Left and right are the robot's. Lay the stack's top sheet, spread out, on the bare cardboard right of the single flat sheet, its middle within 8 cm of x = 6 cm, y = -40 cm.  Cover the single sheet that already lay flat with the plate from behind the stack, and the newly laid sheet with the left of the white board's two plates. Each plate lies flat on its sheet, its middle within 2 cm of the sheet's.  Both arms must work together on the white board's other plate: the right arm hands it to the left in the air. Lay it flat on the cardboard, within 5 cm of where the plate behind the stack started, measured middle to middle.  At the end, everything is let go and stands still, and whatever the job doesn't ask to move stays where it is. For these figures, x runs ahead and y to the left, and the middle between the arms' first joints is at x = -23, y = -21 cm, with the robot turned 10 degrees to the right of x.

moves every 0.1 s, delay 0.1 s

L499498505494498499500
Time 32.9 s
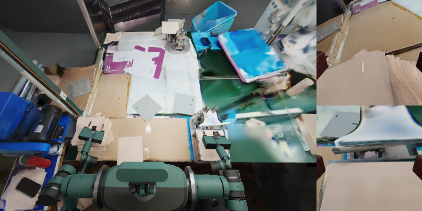C562 R597746329500561579600502499086e609763232 L389768349501536593595530487086e378760215

R500498501 L499497510488497497500
R500498501 L500495511490498498500
L500495512489498498500
L499496512486497497500
L501494509491498498500
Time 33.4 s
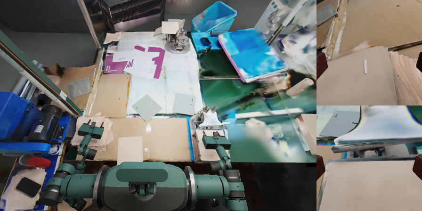C562 R598746329500561579600501499086e609763232 L387768354497557582597523488086e374764234

L501494508490497498500
L500497507485496497500
L500494507484496496500
L500495504484496496500
L501495500484496497500
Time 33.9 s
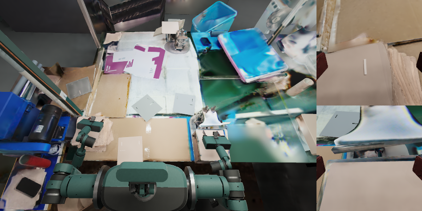C562 R598746329500561579600501499086e609763232 L387766357496576565599514490086e375764261

L502496497484496497500
L502497494485496497500
L502498492487497497500
L502498493490498498500
L502499493492498499500
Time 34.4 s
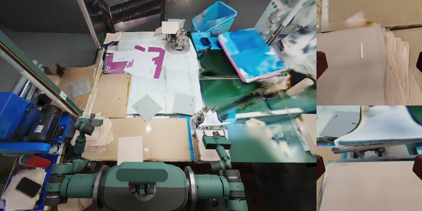C562 R598746329500561579600501499086e609763232 L388765354497590543600506495086e379759280

L502500493493499499500
L502500493494499499500
L501499494494499499500
L501500494494499499500
L501500495496499499500
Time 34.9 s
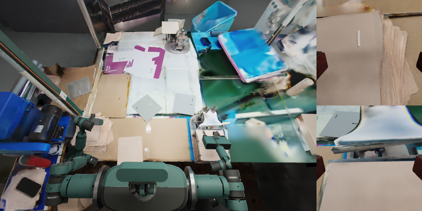C562 R598746329500561579600501499086e609763232 L388765351498595532600503497086e381757286

L501500495496499500500
L501500496496499500500
L501500496497500499500
L501500495497500499500
L500500495496500500500
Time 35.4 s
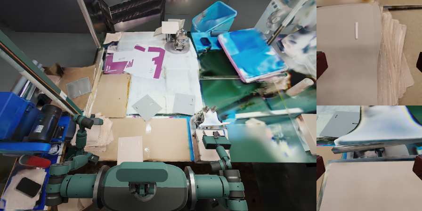C562 R598746329500561579600501499086e609763232 L389766349499597526600501499086e383756288

L500500496497500500500
L501499496497499500500
L501500495496499500500
L501500496497500500500
L500500496497500500500
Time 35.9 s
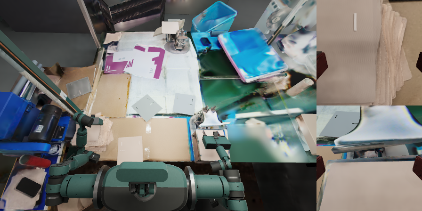C562 R598746329500561579600501499086e609763232 L389766347500598520600500501086e384755290

L500500496497500500500
L500500498
L500499499e494499500
Le494499500
hold
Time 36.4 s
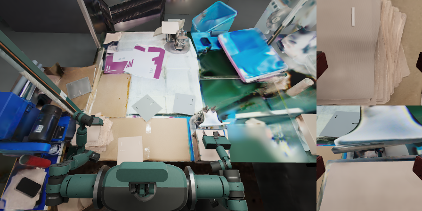C562 R598746329500561579600501499086e609763232 L389766346500598517600499502086e384755291

hold
hold
L500506499500500500460
L500512499500499500460
L500514499500499500466
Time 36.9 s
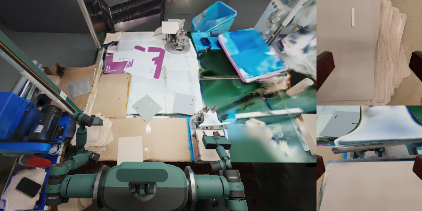C562 R598746329500561579600501499086e609763232 L389768346500598518600499502054e383755289

L500513500500500500485
L500512500499500500493
L500507499
L500506499
L500507500
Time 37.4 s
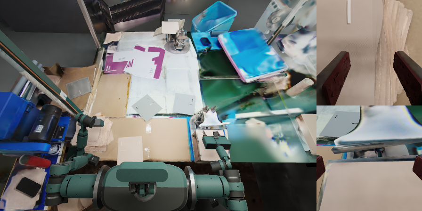C562 R598746329500561579600501499086e609763232 L389773346500598517600499502040e383757286

L500508500
L500507500
L500507499
L500506499
L500506500
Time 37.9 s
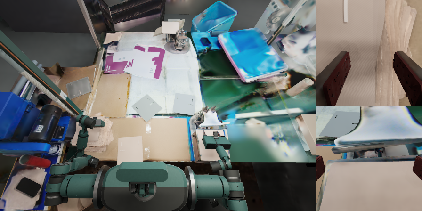C562 R598746329500561579600501499086e609763232 L389776346500598517600499502040e382759283

L500505500
L500504500
L500504500
L500504499
L500502499
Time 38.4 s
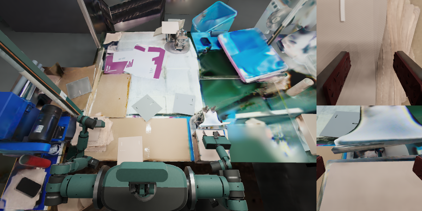C562 R598746329500561579600501499086e609763232 L389779346500598517600499502040e382759282

L500502500
L500503500
L500504500
L500504500
L500504500
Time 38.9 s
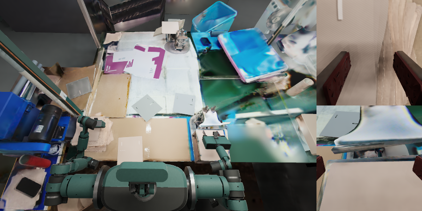C562 R598746329500561579600501499086e609763232 L389780346500598517600499502040e382760281

L500504499
L500503499
L500503500
L500502500
hold
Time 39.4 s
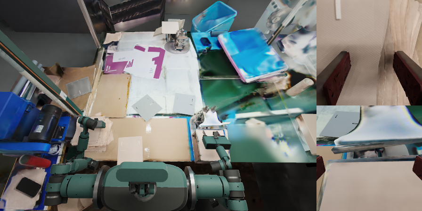C562 R598746329500561579600501499086e609763232 L389782346500598518600499502040e382760280

hold
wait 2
L500501500500499500461
L500501500500499500461
L501500500500500500475
L500500499500500500492
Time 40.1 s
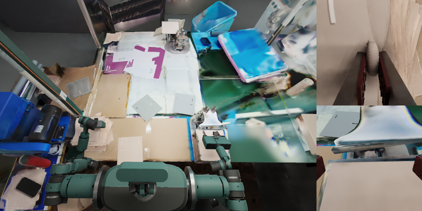C562 R598746329500561579600501499086e609763232 L389782346500598518600500502008e382760280

L500500499500500500493
L501500500500500500493
hold
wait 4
L512497498500500498493e508501502
L541486494500501495493e527500509
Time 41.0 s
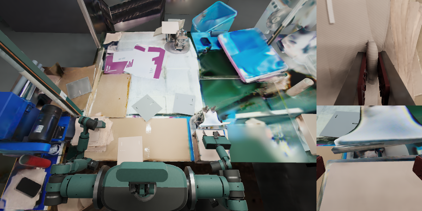C562 R598746329500561579600501499086e609763232 L391781346500598518600499503008e386760281

L570473490500503491493e549497516
L581462487500505488493e560493519
L572459486501504489493e556489517
L546470490501503493493e538490511
L518487496501502497493e515495505
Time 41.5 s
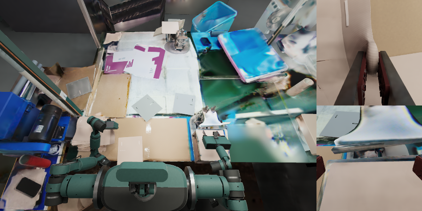C562 R598746329500561579600501499086e609763232 L425765339518597517598482497008e406758286

L504497499
L501500500
hold
hold
hold
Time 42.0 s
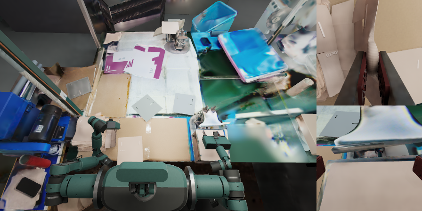C562 R598746329500561579600501499086e609763232 L426765339519597517598482497008e409757287

hold
L509502502e503500500
L536507504499499497493e512500496
L569512504499499494493e523500492
L597513499500499491493e532500487
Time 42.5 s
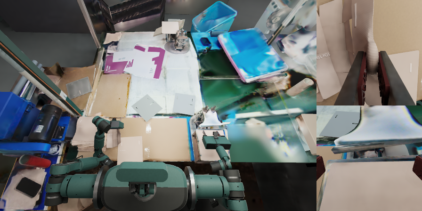C562 R598746329500561579600501499086e609763232 L441767341522596517597478499008e414757285

L613510490500499489493e536498485
L617505481500500488493e536496485
L608499474500500488493e533494485
L586495473500500489493e527494487
L552495481500500493493e516496492
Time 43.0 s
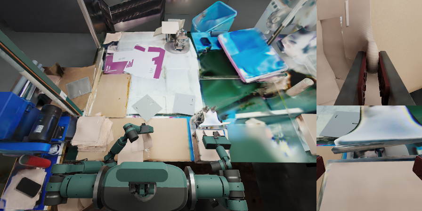C562 R598746329500561579600501499086e609763232 L497769331541589518591458500008e429755279

L519498492e506498497
L503500499
hold
hold
hold
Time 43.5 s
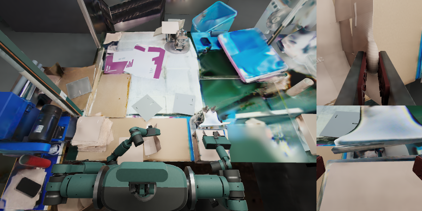C562 R598746329500561579600501499086e609763232 L502768329544588518590455500008e433754278

hold
L505501500e501499501
L517504502501501499493e503497503
L532508504501501497493e505495505
L545512504501501496493e508492507
L553516503501501496493e510490509
L557520502501501495493e511489510
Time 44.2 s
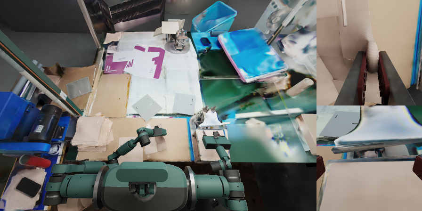C562 R598746329500561579600501499086e609763232 L520774331548586518588452499008e435751280

L556524500500501494493e511488510
L552526499500500495493e511488510
L545527498500500495493e511487509
L537525498499500495493e509489508
L527522499499499496493e508490507
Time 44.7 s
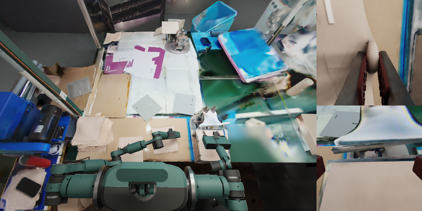C562 R597746329500561579600501499086e609763232 L545789330556581518582443499008e440746284

L519516500e506492505
L510510500499499499493e504495503
L504503500e502498501
hold
hold
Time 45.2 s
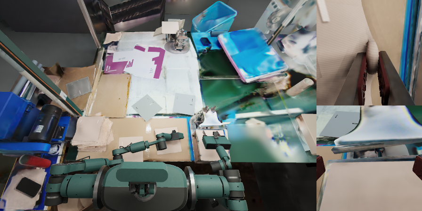C562 R597746329500561579600501499086e609763232 L550793330558580518581441501008e442743286

hold
hold
L500500500500500500521
L500500500501500500521
L501500500500500500512
hold
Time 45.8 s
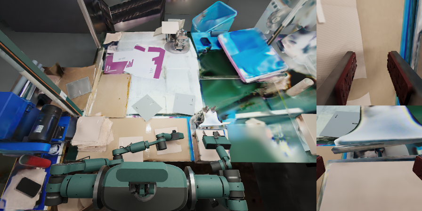C562 R597746329500561579600501499086e609763232 L551793330558580518581441501028e442743286

hold
hold
hold
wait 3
L499494500501501501540
L498488500502502502540
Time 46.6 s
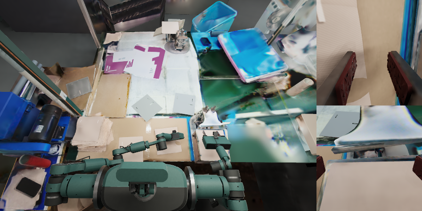C562 R597746329500561579600501499086e609763232 L551792330558580518581441500043e443743286

L498486500502502502540e508499490
L499486500502502502525e512500486
L500487498501502502508
L499490499
L497491502502503503500e510497491
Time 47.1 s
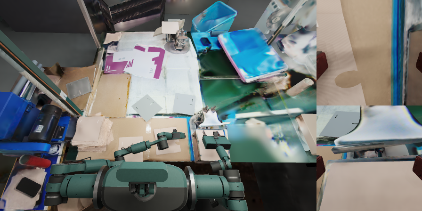C562 R597746329500561579600501499086e609763232 L550786330555582518583445495085e446741283

L496489504504504505500e513494490
L496487503503504505500
L495488504504504505500
L495487506504504505500
L497493503502503503500
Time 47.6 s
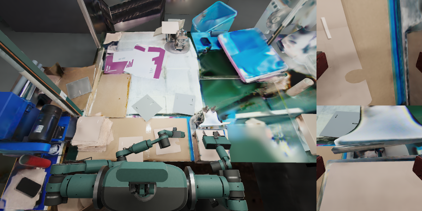C562 R597746329500561579600501499086e609763232 L547780332548585520587454485086e450738283

L496494504502503503500
L492494507503504504500
L491492509504504505500
L491492508504504505500
L491492508504504505500e505496499
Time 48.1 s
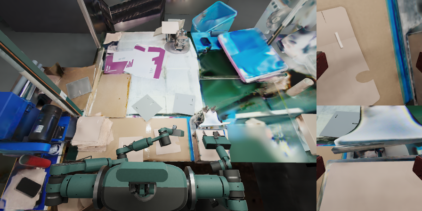C562 R597746329500561579600501499086e609763232 L544776335544587521589461476086e450736286

L494495505503502503500e505498496
L497498503501501502500
L496499504501502502500
L496498504502502502500
L496499504502502502500
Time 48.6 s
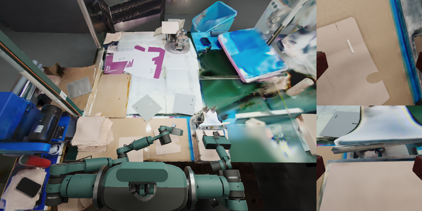C562 R597746329500561579600501499086e609763232 L541774338541588523590466471086e451734287

L496499504502502502500
L497498503e502499498
L497499502501501502500e504499496
L497500502
L498498503501501501500
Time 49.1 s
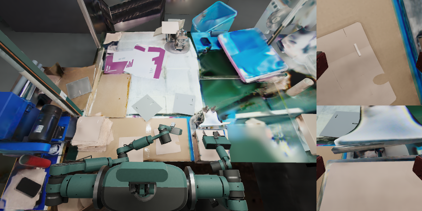C562 R597746329500561579600501499086e609763232 L539773339538589524590470468086e452734287

L498499503
L498499502501502501500
L497499502501502502500
L497499503
L497499503501501501500
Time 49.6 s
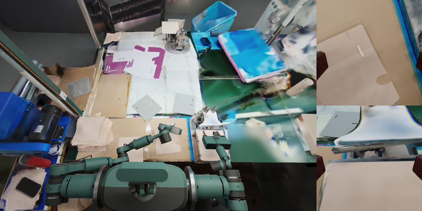C562 R597746329500561579600501499086e609763232 L538773340537590525590473466086e452733287

L497499502501501501500
L497500502501501502500
L498499502e503499497
Le503500496
hold
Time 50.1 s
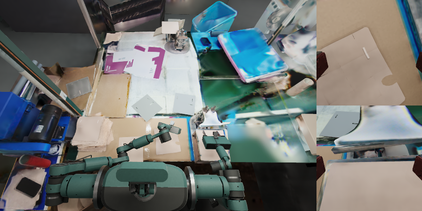C562 R597746329500561579600501499086e609763232 L537773342535590526590475464086e452733288

hold
hold
L499501501501501500500e500501499
L496502505503503501500e498503498
L492505509506504503500e497506498
L488507513509506505500e495509496
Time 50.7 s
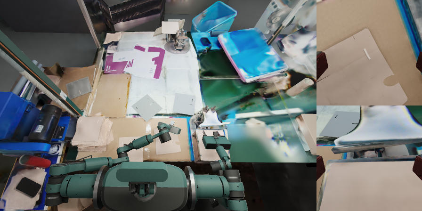C562 R597746329500561579600501499086e609763232 L535773344534589528589479460086e451734286

L483509516511509506500e493512495
L479510518512510507500e491515493
L475511520514511509500e490516492
L473510521515512512500e489516491
L469510521516513514500e488517490
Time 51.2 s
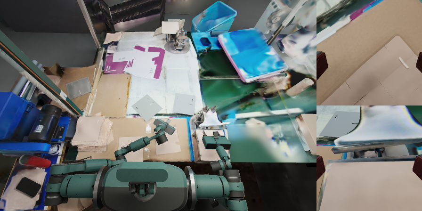C562 R597746329500561579600501499086e609763232 L524778354528585544580506440086e446742283

L467509520516513515500e486519488
L465509518516513517500e485519487
L464507516516514518500e485518485
L463506514515513519500e485518484
L464504511513512520500e486516485
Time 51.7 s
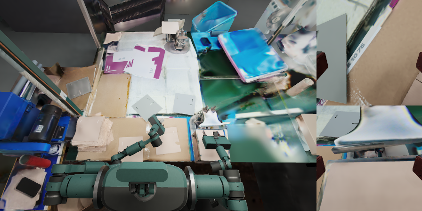C562 R597746329500561579600501499086e609763232 L505781363516576563553548430086e439751276

L465502509512512521500e486514486
L467501508512511520500e486514485
L470500505510509519500e487512485
L473499503508508518500e489510487
L477497502507507515500e490509488
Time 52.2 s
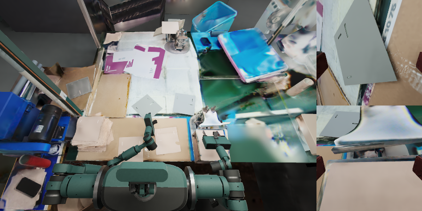C562 R597746329500561579600501499086e609763232 L489781367503565576516575435086e433757270

L481498501506506512500e491507490
L486499500504504509500e494505493
L492500500502502506500e497502496
L497500500e500501499
hold
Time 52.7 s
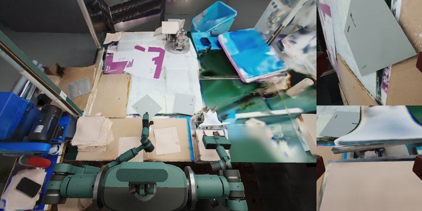C562 R597746329500561579600501499086e609763232 L483780368499560580501580440086e429760266

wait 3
L499506501
L498511502
L497514502
L498514503e505500489
L498510502e508499487
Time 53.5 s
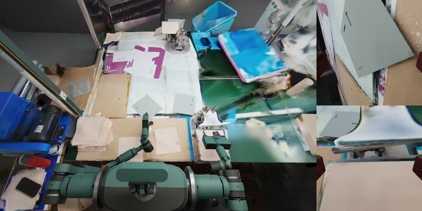C562 R597746329500561579600501499086e609763232 L481786369499560580500580440086e428760266

L500504506501500499500
L500501512
L499499514502500500500
L500499514503499500500
L500499514e505497504
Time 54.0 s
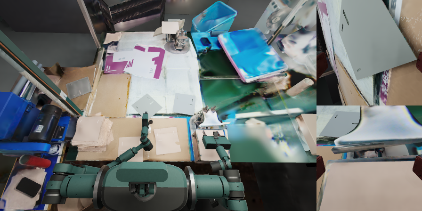C562 R597746329500561579600501499086e609763232 L481787374499558582501582442086e430760266

L499499513502500500500e504497503
L500499511
L500499510502500500500
L500499509
L499499507
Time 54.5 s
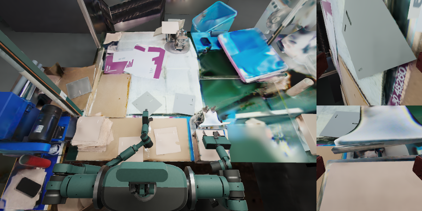C562 R597746329500561579600501499086e609763232 L481787379499555583501583445086e431758269

L500500507
L500502506
L500503505
L500503505
L500502505
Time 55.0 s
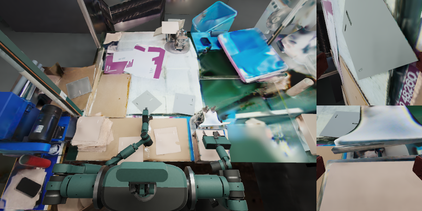C562 R597746329500561579600501499086e609763232 L481788382499555583500583445086e431757271

L500501504
L500501503501500500500
L500502502
L500501503
L500500504
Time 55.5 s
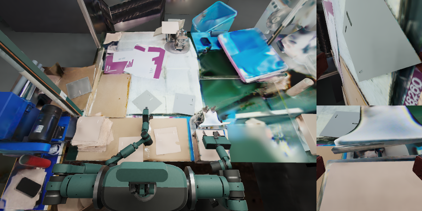C562 R597746329500561579600501499086e609763232 L482788384499554584501584446085e431757272

L499500504
L499500503
L500500503
L500500504
L500500504
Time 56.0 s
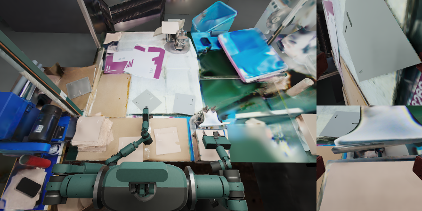C562 R597746329500561579600501499086e609763232 L481788386499554584501584446086e431756274

L500500504
L500500503
hold
hold
hold
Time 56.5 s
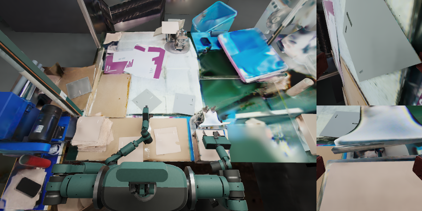C562 R597746329500561579600501499086e609763232 L481788387499554584501584446086e431756275

hold
L500501500500500500460
L500500500500500500460
L500499500500500500460
L500500500500500500460
L500500500500500500460
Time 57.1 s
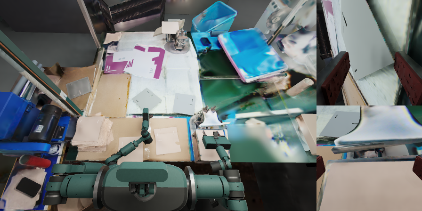C562 R597746329500561579600501499086e609763232 L481788387499555584501584445024e431756275

L500500500500500500476
L500500500500500500494
hold
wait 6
L500498499502502500496e497503497
L502493495506505499496e489510487
